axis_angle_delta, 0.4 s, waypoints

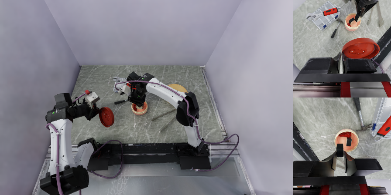R 272 33 123, -1 32 -95, 98 -17 -6, 24. L 197 260 189, 54 -61 -58, -74 -67 1, 4. Camera -122 8 857, 52 -3 -85, -2 -100 2

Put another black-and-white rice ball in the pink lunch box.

right position: 0.5 -0.3 -1.7; rotation: -0.05 -1.00 0.04 3.3; gripper: 1.8
left position: 0.0 0.0 0.0; rotation: 0.26 -0.97 -0.03 0.1; gripper: 0.0
